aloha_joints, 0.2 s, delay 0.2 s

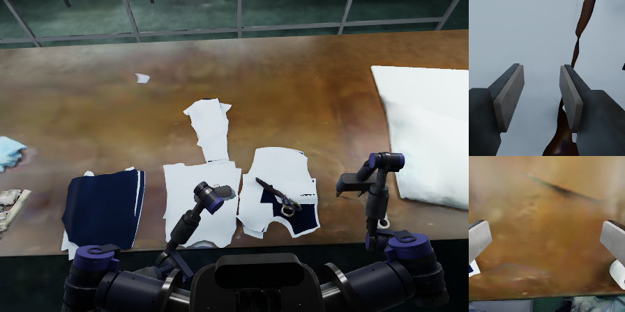R joints 119 -68 -68 -106 12 140 -4, 422 -481 102, 3 -3 -100, -2 -100 3, 90. L joints 60 108 -60 -102 3 115 -55, 425 100 96, 28 -20 -94, 7 -97 23, 29. Camera -100 32 1253, 55 1 -83, -3 -100 -3
[1.042, 1.884, -1.048, -1.779, 0.052, 2.015, -0.959, 0.33, 2.079, -1.184, -1.183, -1.856, 0.212, 2.436, -0.063, 1.00]

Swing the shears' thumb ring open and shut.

[1.030, 1.946, -0.838, -1.609, 0.094, 1.805, -1.196, 0.31, 2.079, -1.184, -1.183, -1.856, 0.212, 2.436, -0.063, 1.00]
